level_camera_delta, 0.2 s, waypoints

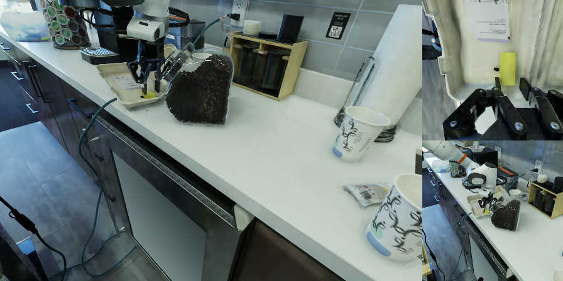R -174 259 639, -12 99 9, 77 3 64, 40. Camera 303, 5 57 82, 100 -8 0

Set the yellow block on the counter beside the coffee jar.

R495508497500499502499
